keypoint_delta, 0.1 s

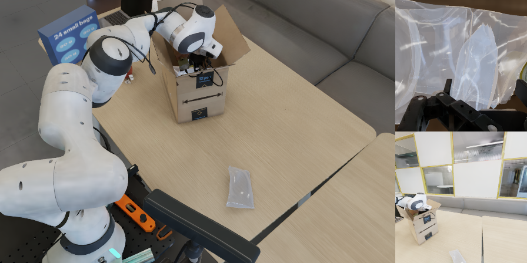R -9 967 1081, -12 98 17, -33 -20 92, 88. Camera 1098, 0 78 62, 100 -1 0

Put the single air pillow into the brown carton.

R501499499499500502499499502
